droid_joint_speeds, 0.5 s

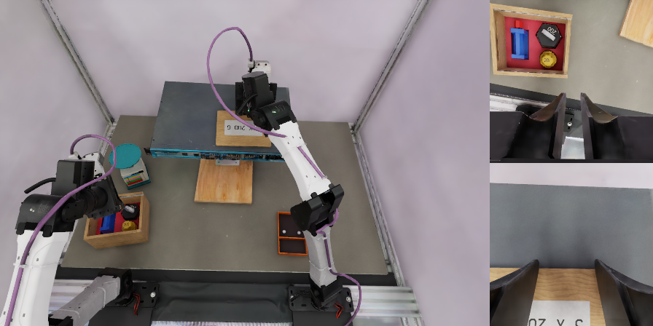R joints 30 123 143 -49 23 14, 520 -77 343, 88 6 -47, 5 -100 -3, 70. L joints -5 53 76 -76 -4 -22, 185 295 273, 59 2 -81, 27 -95 17, 19. Camera -140 -46 964, 57 -1 -82, 2 -100 3

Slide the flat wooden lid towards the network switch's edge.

[-0.01, 0.01, -0.02, 0.00, -0.01, 0.00, 0.20, 0.00, 0.00, 0.00, 0.00, 0.00, 0.00, 0.79]
